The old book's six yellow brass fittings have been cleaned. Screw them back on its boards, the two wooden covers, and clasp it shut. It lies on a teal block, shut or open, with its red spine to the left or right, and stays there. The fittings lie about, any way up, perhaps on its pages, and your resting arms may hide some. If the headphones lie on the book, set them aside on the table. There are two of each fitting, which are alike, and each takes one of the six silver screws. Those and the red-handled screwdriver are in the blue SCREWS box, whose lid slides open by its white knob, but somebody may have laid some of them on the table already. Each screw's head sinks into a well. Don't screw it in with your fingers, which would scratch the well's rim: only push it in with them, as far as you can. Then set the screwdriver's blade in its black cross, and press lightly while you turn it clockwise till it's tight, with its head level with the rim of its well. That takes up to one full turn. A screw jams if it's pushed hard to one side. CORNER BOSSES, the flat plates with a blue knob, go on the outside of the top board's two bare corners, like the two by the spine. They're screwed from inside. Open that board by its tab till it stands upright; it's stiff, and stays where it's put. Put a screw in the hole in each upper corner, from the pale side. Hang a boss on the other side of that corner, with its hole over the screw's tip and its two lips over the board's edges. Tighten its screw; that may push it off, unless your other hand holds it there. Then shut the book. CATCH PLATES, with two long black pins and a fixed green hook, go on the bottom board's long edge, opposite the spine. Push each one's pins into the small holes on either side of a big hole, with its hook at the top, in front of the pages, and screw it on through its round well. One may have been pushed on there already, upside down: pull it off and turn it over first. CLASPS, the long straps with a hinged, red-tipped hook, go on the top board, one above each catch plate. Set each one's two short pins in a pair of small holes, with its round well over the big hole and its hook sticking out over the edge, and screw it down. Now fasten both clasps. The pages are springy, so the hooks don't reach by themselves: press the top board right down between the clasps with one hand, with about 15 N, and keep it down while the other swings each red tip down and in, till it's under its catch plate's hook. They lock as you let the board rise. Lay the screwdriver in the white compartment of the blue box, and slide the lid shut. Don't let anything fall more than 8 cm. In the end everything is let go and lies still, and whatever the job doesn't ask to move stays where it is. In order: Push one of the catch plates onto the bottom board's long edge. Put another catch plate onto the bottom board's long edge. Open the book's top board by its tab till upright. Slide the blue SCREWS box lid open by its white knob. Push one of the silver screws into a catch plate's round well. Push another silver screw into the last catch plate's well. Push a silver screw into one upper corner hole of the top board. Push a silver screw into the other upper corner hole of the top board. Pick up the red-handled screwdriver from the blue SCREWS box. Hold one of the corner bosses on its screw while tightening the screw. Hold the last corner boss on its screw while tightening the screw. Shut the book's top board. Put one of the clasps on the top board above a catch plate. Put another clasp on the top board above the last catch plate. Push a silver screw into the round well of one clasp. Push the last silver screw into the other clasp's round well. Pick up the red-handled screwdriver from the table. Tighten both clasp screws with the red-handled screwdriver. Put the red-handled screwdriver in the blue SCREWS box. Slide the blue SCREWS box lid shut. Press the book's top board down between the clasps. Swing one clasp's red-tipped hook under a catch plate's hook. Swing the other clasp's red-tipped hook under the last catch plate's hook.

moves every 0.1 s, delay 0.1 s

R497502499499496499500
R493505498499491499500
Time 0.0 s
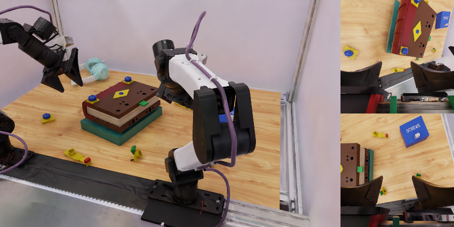C531 R512614450534565568585510448090 L418612480552576539585459466089

R490507498498487498500
R488509498497484498500
R484507499498479497460
R482508499497475497460
R481509498497473496465
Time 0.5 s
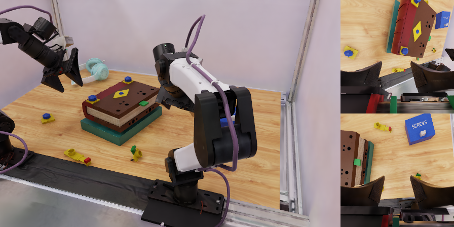C531 R510617449526568569592506460065 L418612480552576539585459466089

R482509498497472496491
R481508499497471495495
R480508499497470495500
R479507499497469496500
R479507499497469496500
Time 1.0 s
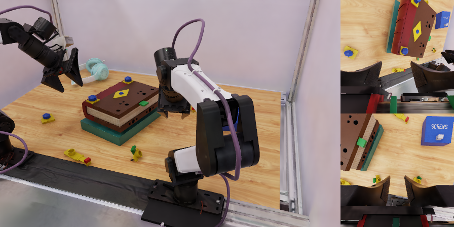C531 R504620447506571570600500491044 L418612480552576539585459466089

R479508498497469496500
R479509498497469496500
R479510498496469496500
R478510497497468497500
R478509496497468497500
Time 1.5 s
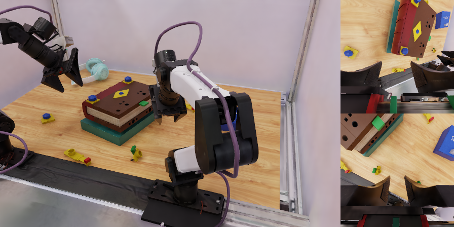C531 R497624444485577562596495529044 L418612480552576539585459466089

R478508495497468497500
R478507495497468497500
R476506494497468498500
R476504494498468498500
R475502495499467499500
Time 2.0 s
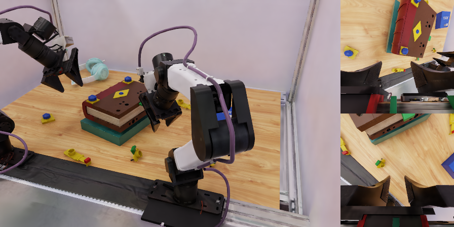C531 R491629443470582549581494559044 L418612480552576539585459466089

R475503495498467499500
R475503495498467499500
R475504495499467499500
R475504495499468500500
R475506496499468500500
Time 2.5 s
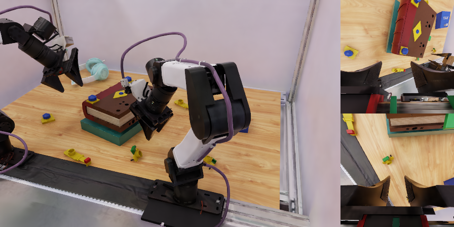C531 R485634440461586532558496582044 L418612480552576539585459466089

R474506498499468501500
R474506499500470501500
R475504500501473502500
R477502501502476503500
R481497504502483505500
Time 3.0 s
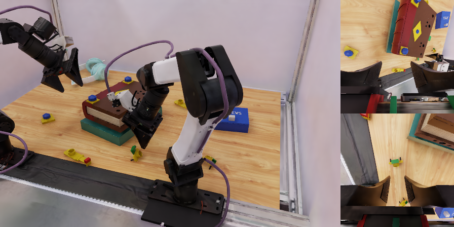C531 R479641438458590512526500597044 L418612480552576539585459466089

R485497504502489505500
R489497504502494505500
R490499503502496505500
R492503501501497504500
R493506499500497503500
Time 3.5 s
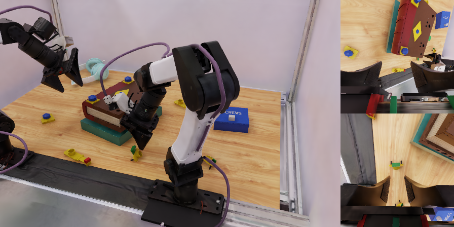C531 R477641439456589511520498598044 L418612480552576539585459466089

R494508496499498503500
R495506496498498502500
R495504496499498503500
R495501497499498503500
R495501497499498503500
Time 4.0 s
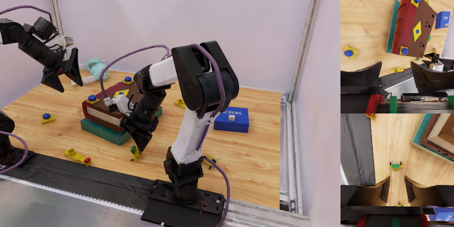C531 R477643439456589511519498598044 L418612480552576539585459466089

R495501496499498502500
R495501496499498502500
R495501496498498502500
R496500497498498502500
R498500498
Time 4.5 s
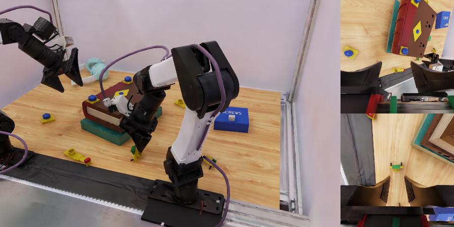C531 R476643439455589510518498598044 L418612480552576539585459466089

hold
hold
hold
hold
hold
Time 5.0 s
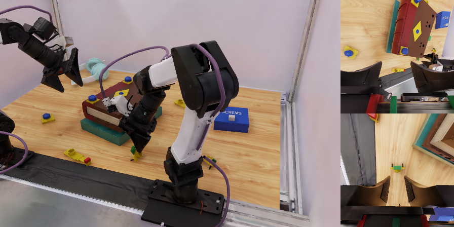C531 R475643438453588509517499599044 L418612480552576539585459466089

R500505502502499502500
R498511503503498504500
R498510503503498504500
R497510504502499503500
R496508506503500503500
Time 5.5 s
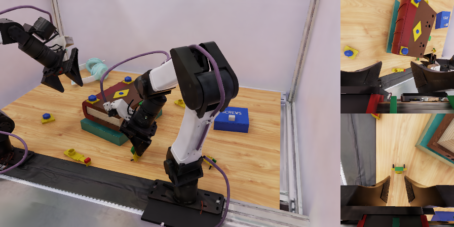C531 R475646437452587508514499599044 L418612480552576539585459466089

R496510505
R497510503
R496508504
R496508503
R496508502
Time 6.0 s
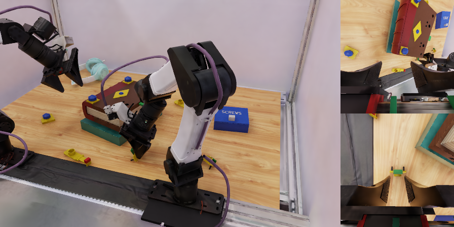C531 R474650438450586509514498599044 L418612480552576539585459466089

R497506502
R497503502
R498501502
hold
hold
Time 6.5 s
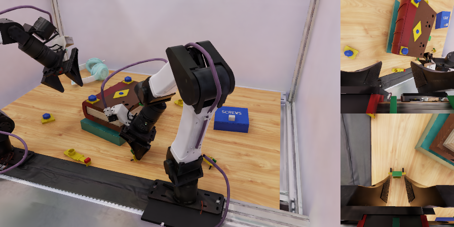C531 R474651439450586510514497599044 L418612480552576539585459466089

hold
R499501499499502500460
R499500500499501500460
R500500500499501499469
R500500501500501499478
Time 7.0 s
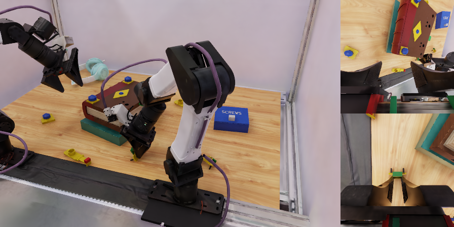C531 R473652438450586510515498599023 L418612480552576539585459466089

R500500501500500499478
R501500501500500499478
R500484503501500500490
R499469505502500500490
R504465513504505506490
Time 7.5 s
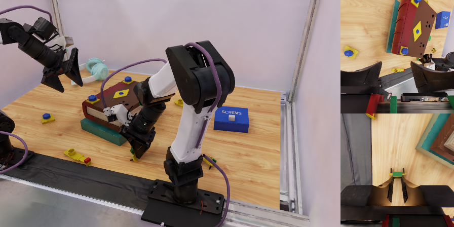C531 R473650438450586508515499599023 L418612480552576539585459466089

R509466521507510513490
R515476523507514517490
R516482524507515519490
R511489522507513520490
R508491524509512521490
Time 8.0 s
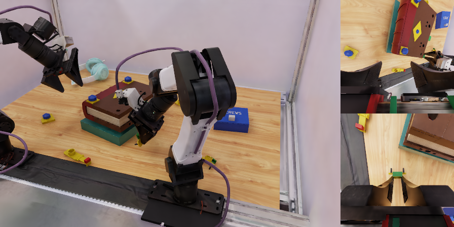C531 R478642446442578524532495595023 L418612480552576539585459466089

R505492529510512522490
R502493533511512523490
R497490535511511521490
R494488534511509519490
R492485531511507516490
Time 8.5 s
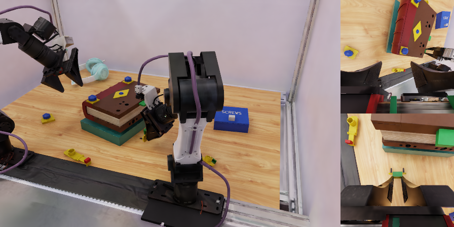C531 R482644455432561540550499586023 L418612480552576539585459466089

R494484528510506513490
R496486520508504510490
R496489515507503506490
R494491511505501504490
R493494509504500503490
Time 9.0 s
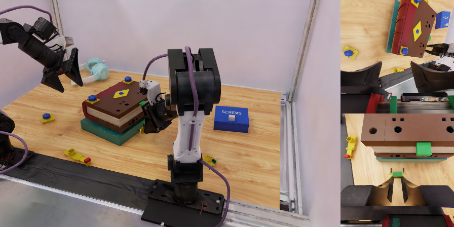C531 R480641462429551548556499583023 L418612480552576539585459466089

R492495508503500502490
R491494508504500501490
R493493508504500500490
R497494509504501500490
R501495509504502499490
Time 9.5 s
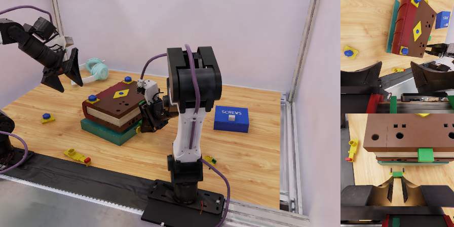C531 R477642462427550547554501584023 L418612480552576539585459466089

R501494509504502499490
R501493509505501499490
R501493508505501499490
R501493508504501500490
R501494506504501500490
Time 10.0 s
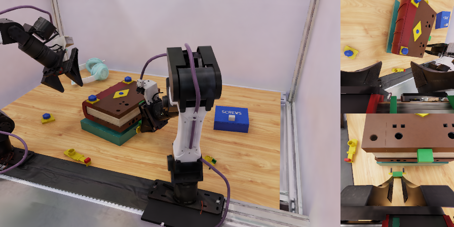C531 R477642463428550548555499583023 L418612480552576539585460466089

R501495505
R501496504
R501497502
R500498501
hold
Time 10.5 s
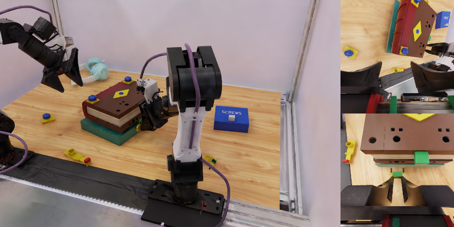C531 R477641464428549550556497583023 L418612480552576539585459466089

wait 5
R498499501
R496498502
R494497503
R492497504500501500490
R491497504
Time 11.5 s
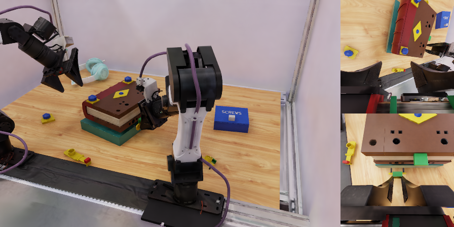C531 R476640464428549550556497583023 L418612480552576539585460466089

R492498504
R494499504
R497500503
R498501502
R499502501
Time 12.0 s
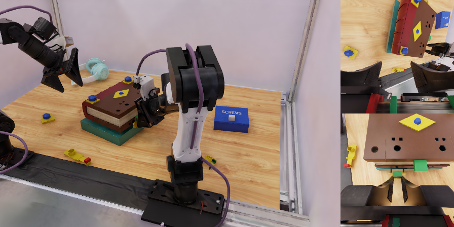C531 R474639465429548551557497582023 L418612480552576539585460466089

R499502501
R498502501
R499503500
R499503500
hold
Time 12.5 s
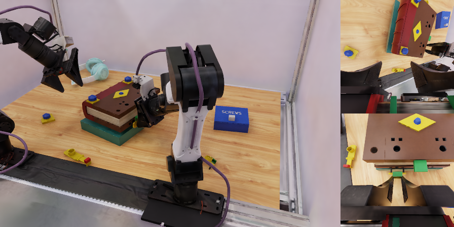C531 R474639466429549551557497582023 L418612480552576539585460466089

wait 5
R499500500
hold
R498500500
hold
R498500501
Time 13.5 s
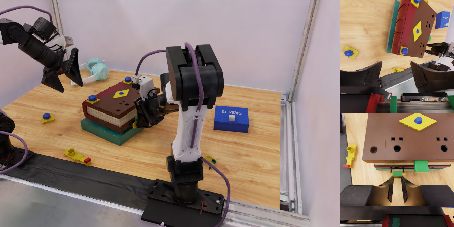C531 R473639466429549551557497582023 L418612480552576539585460466089

R498500501
R498500501
R498499502
R498499502
R498499502
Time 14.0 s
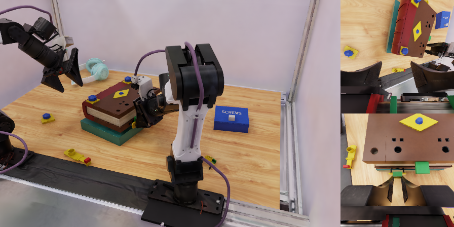C531 R472639466429549550556497582023 L418612480552576539585460466089

R498500502
hold
hold
hold
hold
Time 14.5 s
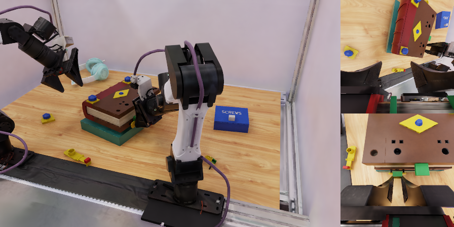C531 R472639467429549551557497582023 L418612480552576539585460466089

R499500501
R497500502
R495500503
R494500504
R494500504
R495500504499500501490
R497500503
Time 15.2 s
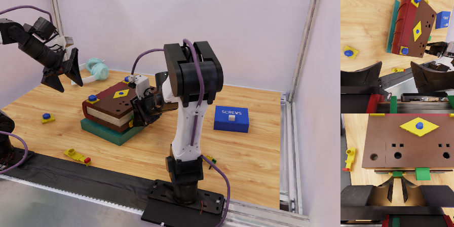C531 R470639468429549550556497583023 L418612480552576539585460466089

hold
hold
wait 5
R499500501500500500516
R499500501500500500516
R499500501500500500515
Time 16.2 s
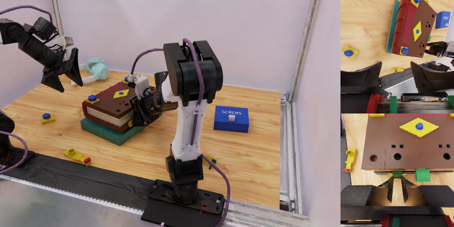C531 R469639468429549550557498582036 L418612480552576539585460466089

hold
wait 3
R505500494499500500500
R510501489
R513501486498500500500
R513502482497499500500
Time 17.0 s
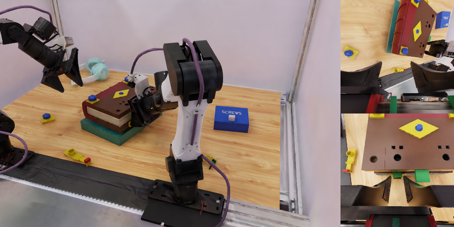C531 R470638468429548551557497582037 L418612480552576539585460466089

R512507481496498499500
R512506482496498499500
R514501484497498499500
R512500486
R508502487498498500500
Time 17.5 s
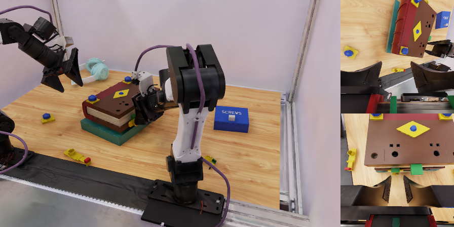C531 R474635467430548553559496581037 L418612480552576539585460466089

R503505488497497500500
R502506489497497500500
R502506490498497500500
R502505491498497500500
R502504492
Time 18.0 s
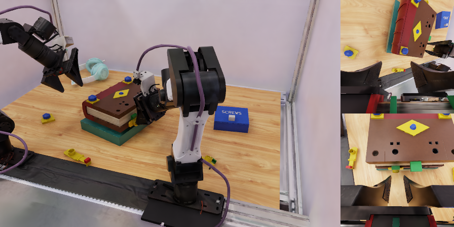C531 R475635466430549552558497582037 L418612480552576539585460466089

R501504493
R500504495
R500504496
R501503498
hold
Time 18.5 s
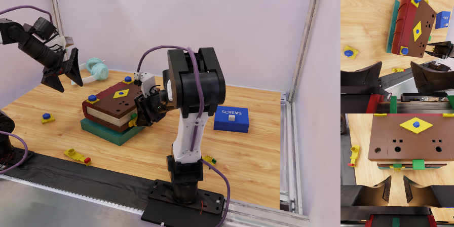C531 R475636464428549550556498583037 L418612480552576539585460466089

hold
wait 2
R511499498494507500500
R521498496488513499500
R530498491483517499506
R532498489480519499506
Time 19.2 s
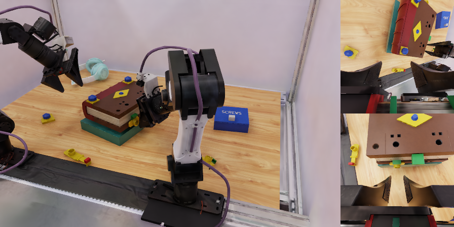C531 R479637462432553551562504579039 L418612480552576539585460466089

R532497488479519499505
R532499485477519499500
R531500483476519499500
R531501481476519498500
R530502480475519498500
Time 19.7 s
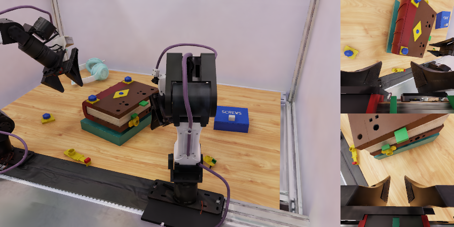C531 R491637457443565550577521561043 L418612480552576539585460466089

R530502479475518498500
R530502479475518498500
R530503478474518498500
R529503477474518498500
R529502478475518498500
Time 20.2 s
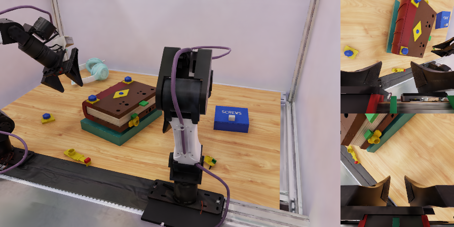C531 R502638450453578541587534536043 L418612480552576539585460466089

R528501478475518498500
R528501478475518498500
R527501478475518498500
R527501478475518498500
R526501479475518498500
